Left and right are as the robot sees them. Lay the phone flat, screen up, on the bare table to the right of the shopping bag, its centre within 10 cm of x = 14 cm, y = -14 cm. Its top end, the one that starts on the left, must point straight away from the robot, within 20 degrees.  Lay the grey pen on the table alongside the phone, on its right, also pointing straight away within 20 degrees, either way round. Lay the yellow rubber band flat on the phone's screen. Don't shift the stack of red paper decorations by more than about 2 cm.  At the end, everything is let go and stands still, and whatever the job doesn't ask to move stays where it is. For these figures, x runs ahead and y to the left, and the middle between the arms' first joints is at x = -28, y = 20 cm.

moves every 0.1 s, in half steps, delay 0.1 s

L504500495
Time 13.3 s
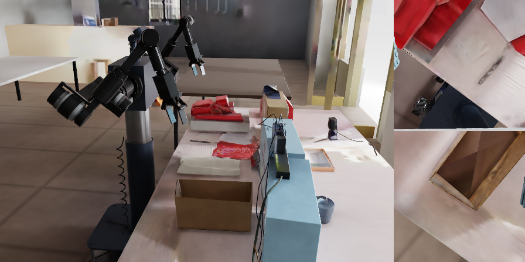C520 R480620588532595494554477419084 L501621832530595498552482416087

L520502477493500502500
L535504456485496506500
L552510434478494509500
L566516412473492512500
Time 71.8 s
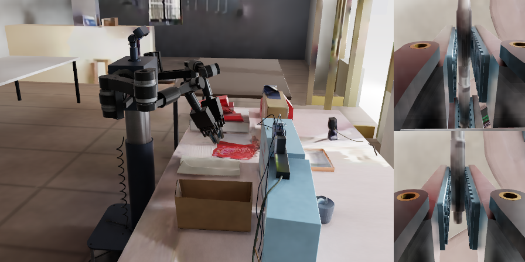C520 R522677684544587520585466460009 L529676699529594482585466460010

hold
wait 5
L500500500500500500525
L500500500500500500525
L500500500500500500518
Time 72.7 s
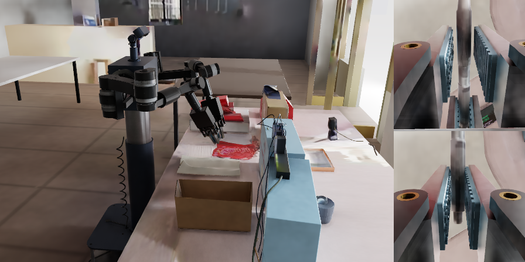C520 R522677684544587520585466460009 L529676699529594482585466460023

hold
hold
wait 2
L497496500
L496490502
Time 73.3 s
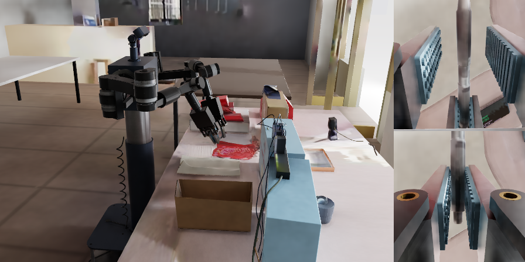C520 R522677684544587520585466460009 L529676699529594482585466460033

L492466511
L487442520
L498428546
L509424569
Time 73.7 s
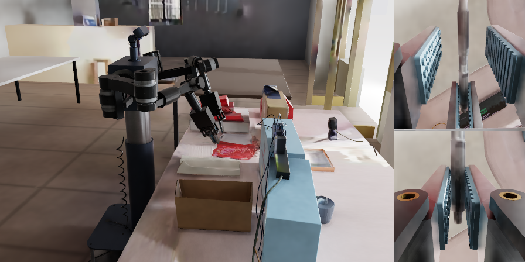C520 R522677684544587520585466460009 L527667702529594482585466460033

L515422576
L518422576
L512454544
L504488511
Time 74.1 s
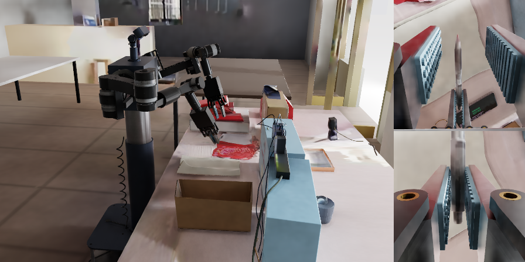C520 R522677684544587520585466460009 L530651718530594482585466461033

hold
hold
hold
R504504491503506502500
R513514460508520506500
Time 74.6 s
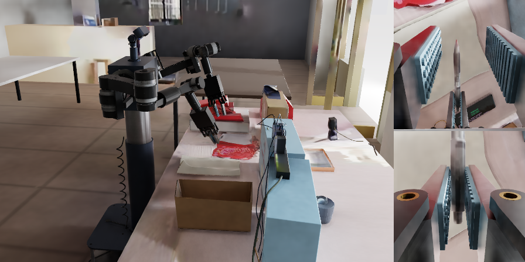C520 R522677684544587520585466459009 L530651718529594482585466461033

R523530420514540508500
R525546386519556512500
R519560354521566516500
R507568336521574516500
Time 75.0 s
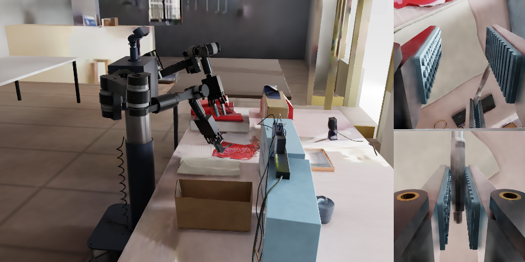C520 R528686661543589515563482425009 L530651718529594482585466461033

R495572319519578514500
R478572322516576512500
R466566328512572511500
R460556353508560509500
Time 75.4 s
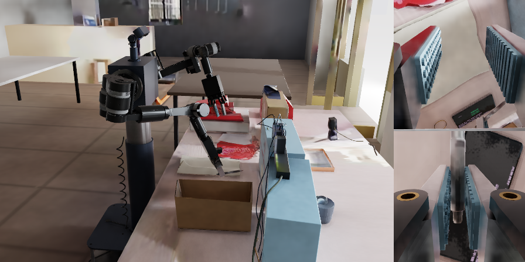C520 R525701624540592502512497401009 L530651718529594482585466461033

R462540387506546505500
R473522433503526502500
R489510474502508501500
R499502494
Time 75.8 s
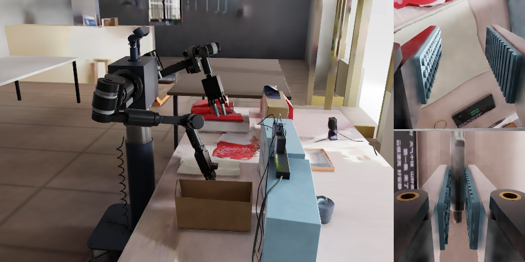C520 R519706608537593497490500400009 L530651718529594482585466461033

hold
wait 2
R499504502
R498508499
R500508500
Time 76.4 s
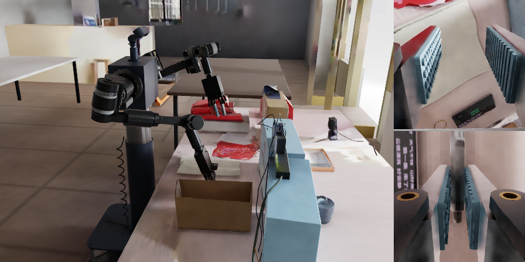C520 R519707608537593497490501400009 L530651718529594482585466461033

R500508500
R500508500
R500506500
R500504500
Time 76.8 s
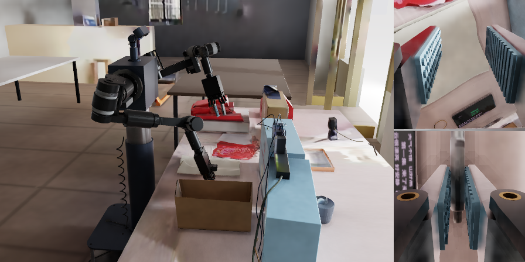C520 R519708609537593497491501400009 L530651718529594482585466461033

R500504500
R500506500
R500506500
R499504502
